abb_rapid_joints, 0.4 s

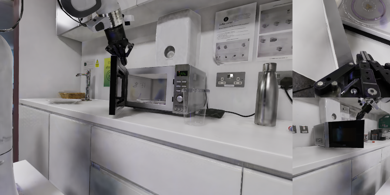R joints -10 -49 9 -157 40 145 129, 446 33 243, 65 24 -72, 38 -92 4, 0. Camera -36 -454 120, 80 59 -4, 59 -80 4
MoveAbsJ [-9.9,-48.5,9.1,-157.1,40.4,144.7,129.2], vmax, fine, tool0;
g_MoveTo 0.4;

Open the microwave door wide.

MoveAbsJ [-2.9,-57.9,11.5,-161.5,41.9,136.6,129.9], vmax, fine, tool0;
